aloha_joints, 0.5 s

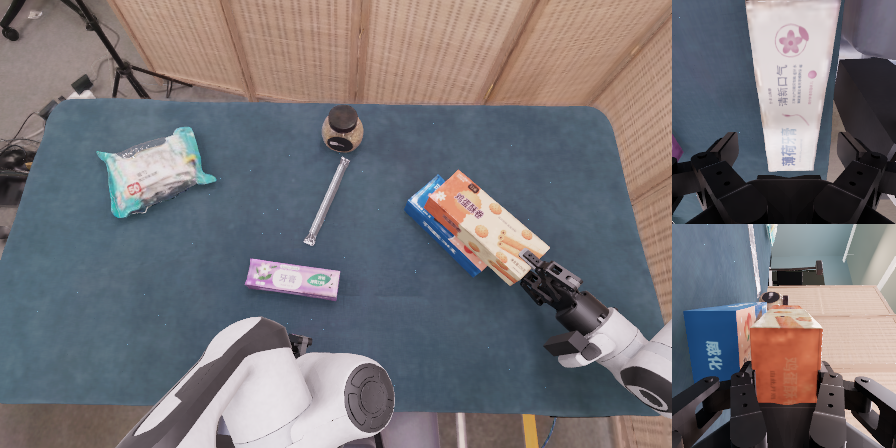R joints -26 34 -16 -137 95 84 57, 474 -342 106, 68 73 -3, 3 2 100, 43. L joints 8 -11 -57 -165 12 140 -11, 228 88 75, 1 41 -91, -100 3 0, 85. Camera 241 -5 842, 35 3 -94, 9 -100 0
[0.142, -0.191, -0.995, -2.872, 0.212, 2.447, -0.193, 1.00, -0.449, 0.587, -0.283, -2.386, 1.657, 1.465, 0.987, 0.51]

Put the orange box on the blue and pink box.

[0.150, -0.175, -0.996, -2.869, 0.215, 2.456, -0.203, 1.00, -0.449, 0.587, -0.283, -2.386, 1.657, 1.465, 0.987, 0.51]
